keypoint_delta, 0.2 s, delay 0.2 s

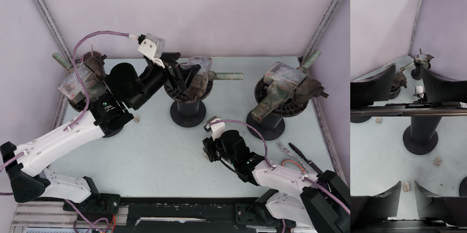R 93 893 416, -50 53 69, 81 0 58, 40. L 7 505 485, 70 -17 70, 68 -14 -72, 75. Camera 967, -3 85 52, 100 4 0

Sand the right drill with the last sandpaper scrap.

R504511486496510486500509496 L500500500503500497497501503
